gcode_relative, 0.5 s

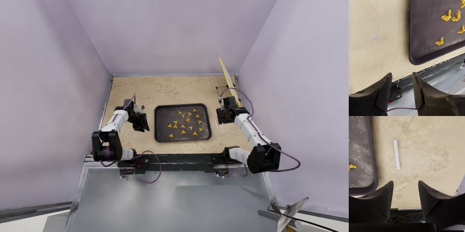R 230 -300 112, 39 -9 -92, 8 -99 13, 46. L 198 227 86, 7 -44 -89, 2 -90 44, 38. Camera -153 43 962, 45 -1 -89, -3 -100 0

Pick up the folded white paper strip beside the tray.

T1 G91 G1 X0.9 Y2.8 Z-43.3 A1.8 B9.2 C-0.4 S36.1
T2 G91 G1 X-3.5 Y-5.5 Z-7.9 A-0.2 B0.2 C0.2 S34.4
